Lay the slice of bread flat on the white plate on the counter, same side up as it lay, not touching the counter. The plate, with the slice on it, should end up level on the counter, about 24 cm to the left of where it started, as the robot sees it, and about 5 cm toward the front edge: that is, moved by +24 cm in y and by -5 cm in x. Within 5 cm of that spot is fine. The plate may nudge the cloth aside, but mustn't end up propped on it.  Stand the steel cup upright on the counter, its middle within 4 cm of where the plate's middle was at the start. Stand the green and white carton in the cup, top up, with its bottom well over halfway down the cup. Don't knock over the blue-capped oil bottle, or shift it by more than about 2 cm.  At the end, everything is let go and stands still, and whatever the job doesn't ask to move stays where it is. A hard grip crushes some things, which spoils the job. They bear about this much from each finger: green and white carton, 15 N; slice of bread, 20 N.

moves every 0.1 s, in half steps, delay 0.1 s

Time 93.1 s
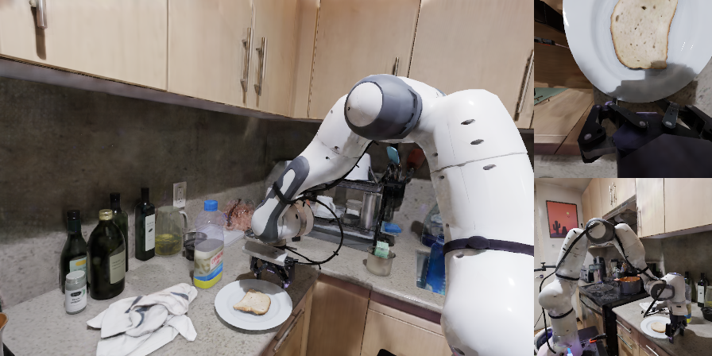C510 R514631446500600499412500547088e561488372

R499484456
R502486462
R502486464
R504486466
R502486466
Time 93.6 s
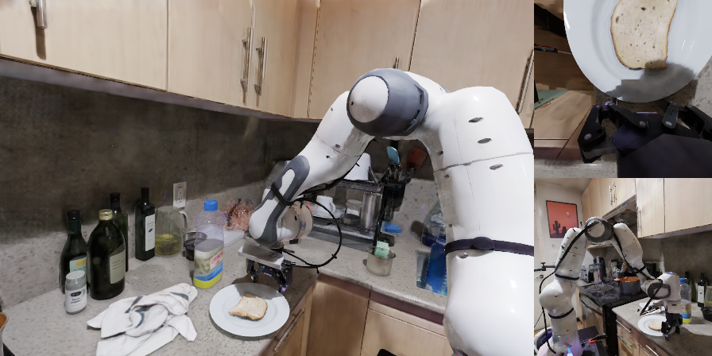C510 R511631442499600499412500547088e560487370

R502486468
R506486472
R507486478
R511486483
R511486485
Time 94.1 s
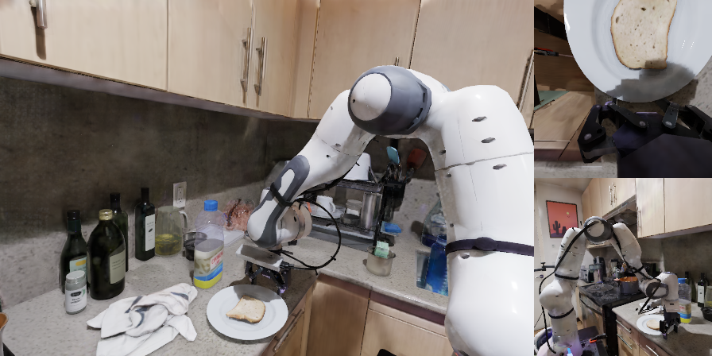C510 R510631440499600499412500547088e560486368

R511486485
R511488485
R509488485
R507490488
R504494494
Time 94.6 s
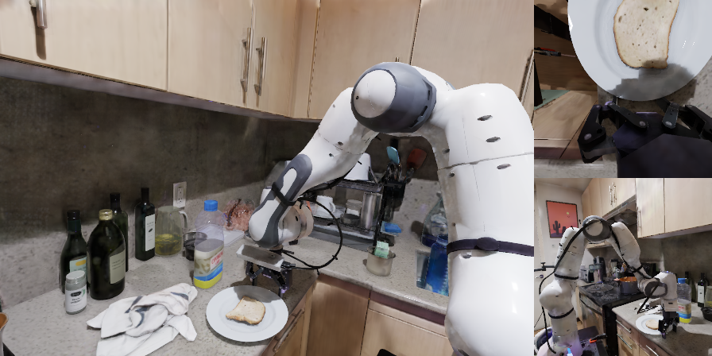C510 R511630438500600500411500546088e561485367

R504498500
R502502504
R502504504
R500504504
R498504504
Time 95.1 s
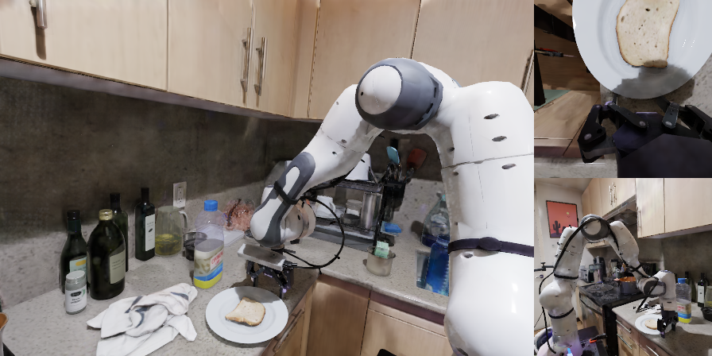C510 R512629437500600500411500546088e563485366

R498504504
R498504504
R498504504
R498504504
R498504504
R507498518
R516492535
R537484546500498498500
R555480552
R573478549496494496500
R585474544494494496500
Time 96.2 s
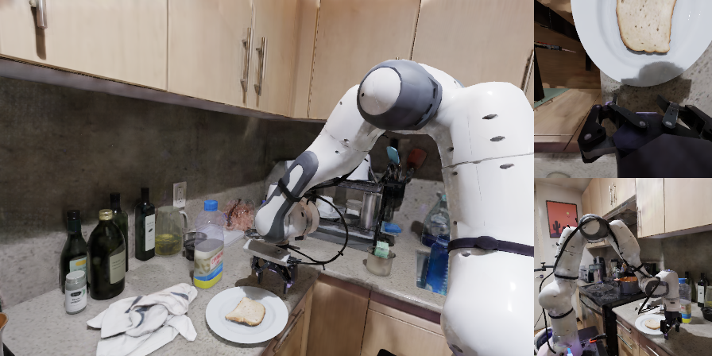C510 R518627444500600501412499547088e565484368

R584472535494494496500
R586466532494494496460
R584460529494494496460
R581458525496494496460
R580454529496494498460
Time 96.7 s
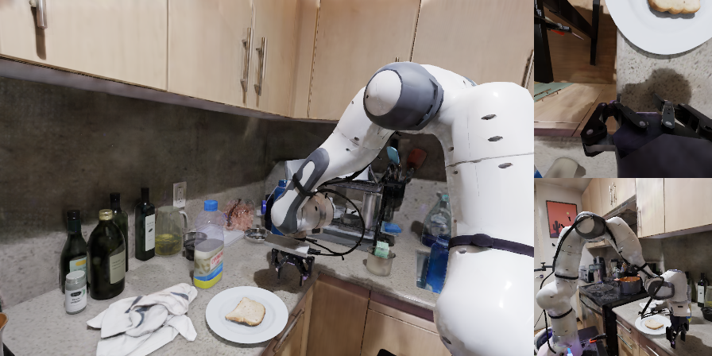C510 R534624453502600500412502547064e569484369

R580454531496494498460
R576454529494494498465
R578454531494494498475
R578452533494494498485
R572454533494496498495
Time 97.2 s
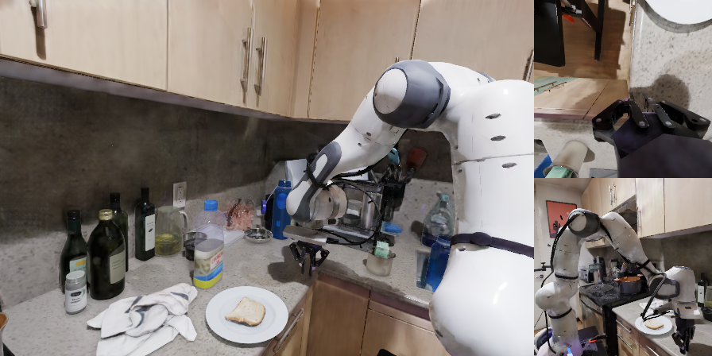C510 R547619459503600500411503546020e573483369

R574452535494496498500
R574452535494494498500
R570454533494494498500
R572454535494494498500
R574454535494494498500
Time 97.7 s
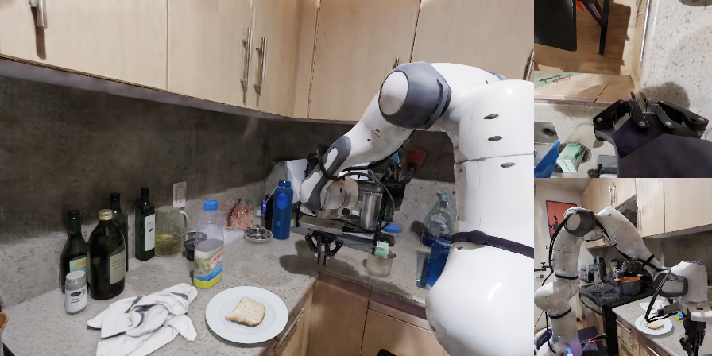C510 R562612468505600499411505546018e577482369

R570456535494494498500
R574456537494494498500
R574458539494494498500
R570462539494494498500
R571466543494494498500
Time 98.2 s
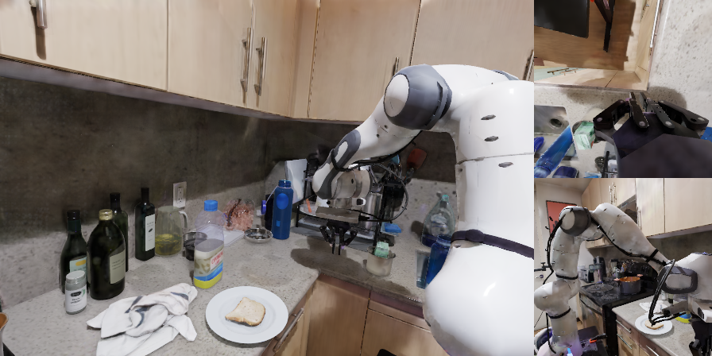C510 R576604475506600499411506545018e581483371

R573468547494494498500
R569472545494494498500
R573478549494494498500
R575480549494494500500
R571484549494494500500
